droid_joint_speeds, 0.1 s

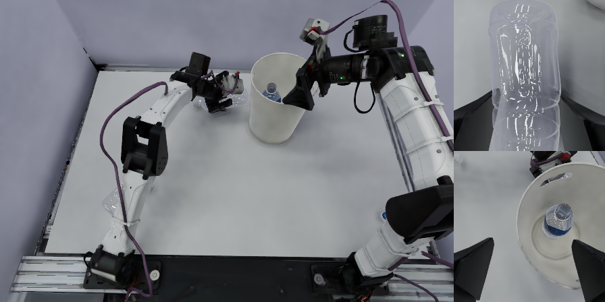R joints 9 106 113 -55 -45 -36, 424 -132 300, 36 78 -51, 90 -43 -2, 93. L joints -18 155 140 -38 33 60, 591 47 33, 32 -67 -67, -94 -14 -31, 62. Camera -27 29 799, 47 0 -88, 2 -100 1

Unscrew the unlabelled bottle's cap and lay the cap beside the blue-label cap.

[0.00, 0.00, 0.00, 0.00, 0.00, 0.00, 0.00, -0.01, 0.03, 0.07, -0.06, 0.00, 0.00, 0.77]
